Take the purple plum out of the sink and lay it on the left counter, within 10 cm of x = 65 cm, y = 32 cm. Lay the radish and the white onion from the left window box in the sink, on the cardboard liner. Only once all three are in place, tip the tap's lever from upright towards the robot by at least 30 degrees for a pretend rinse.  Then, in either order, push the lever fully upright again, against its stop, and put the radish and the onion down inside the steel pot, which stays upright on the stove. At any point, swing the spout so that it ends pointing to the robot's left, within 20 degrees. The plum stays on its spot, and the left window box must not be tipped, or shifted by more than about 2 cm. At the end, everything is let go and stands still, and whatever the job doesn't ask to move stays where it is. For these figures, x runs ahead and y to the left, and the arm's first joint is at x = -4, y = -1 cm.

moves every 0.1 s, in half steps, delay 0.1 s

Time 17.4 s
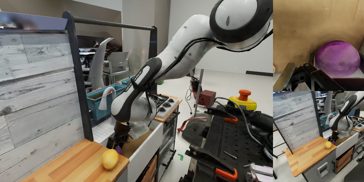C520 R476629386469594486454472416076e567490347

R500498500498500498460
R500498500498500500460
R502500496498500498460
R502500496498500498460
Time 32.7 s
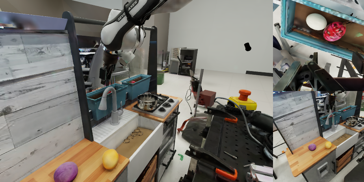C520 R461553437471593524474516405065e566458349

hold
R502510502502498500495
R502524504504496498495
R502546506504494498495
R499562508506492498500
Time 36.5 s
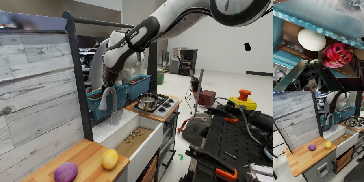C520 R461573438471592525477519404049e566477350

R502500498500500498460
R502500498500500498460
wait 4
R504484496
R504468496
R506444496
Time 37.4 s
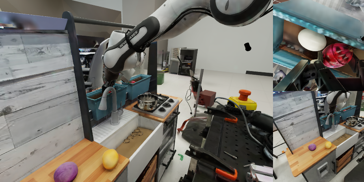C520 R462572438471592525478519404049e566475350

R506420498
R516420501498502500490
R528428502
R538448501
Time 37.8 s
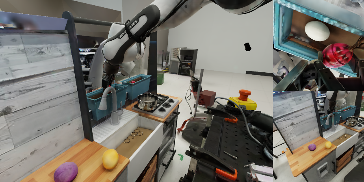C520 R462562439471592526477520405049e566466350

R546464501496502498490
R561472492496504498490
R573476483494504500490
R578478473494504500490
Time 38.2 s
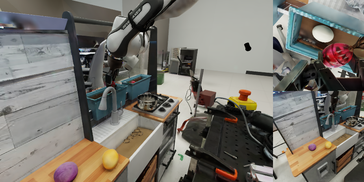C520 R469559440473593526476519405049e568456351

R579478468494502500490
R567478465494502500490
R557480466494502500490
R559492462494504502490
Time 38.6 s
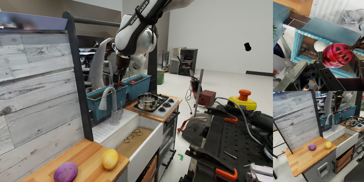C520 R478558437475594524475518405049e571447350

R563502460494504502490
R565526457492504501490
R563542454492506501490
R553546460492506501490
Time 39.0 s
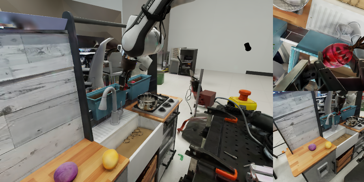C520 R487562431477595522474516405049e573440350

R541554463494506502490
R530560466494508504490
R524568470494508504490
R513554481496508504490
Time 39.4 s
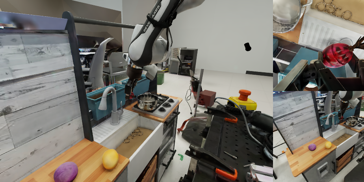C520 R494572424479596519474513404049e573440350

R509562487496510504490
R507570488496510506490
R505582486496512506490
R501566492496510506490
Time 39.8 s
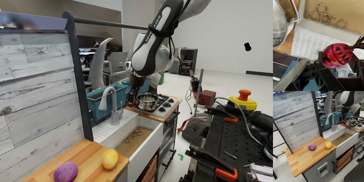C520 R497582419480596517473512404049e572444351

R501570492496512504490
R500574494496512504490
R499582492496514504490
R494566500498512506490
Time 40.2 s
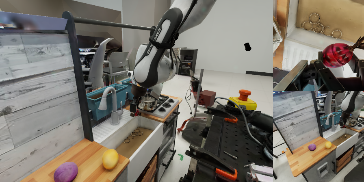C520 R500591415481597515472510404049e571448351

R492572499498512506490
R492578499498512506490
R494588496498512504490
R492570501500512506490
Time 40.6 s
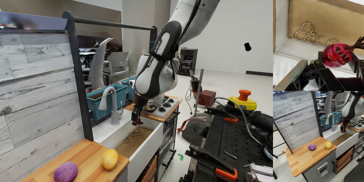C520 R502601411482598513471508405049e570455352

R492576503500512506490
R490574505500512506490
R488572505500512504490
R485558509500512504490
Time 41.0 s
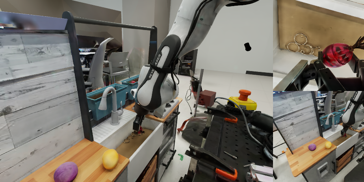C520 R504613407483598512469506405049e569463353

R483552515502510506490
R481546519502510506490
R480542521502510506490
R480540521502510506490
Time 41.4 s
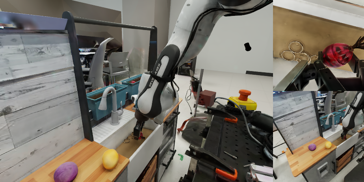C520 R504619407483598511469506405049e568469353

R480532521502508506490
R482530521502508506490
R482528521502508506490
R485528519502508504490
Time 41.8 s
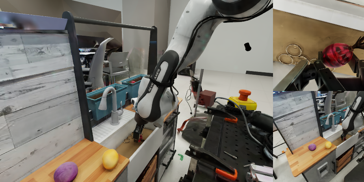C520 R504622407483598511469505405049e568473353

R485528519502508504490
R485524519502508504490
R485518519502508504490
R487514519502508504490
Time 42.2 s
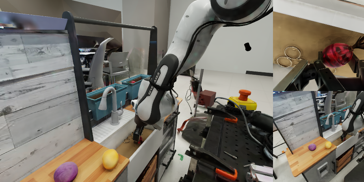C520 R504625407483598511469506405049e568476353

R487510517502508504490
R487508517502508504490
R489508515502508504490
R491506511
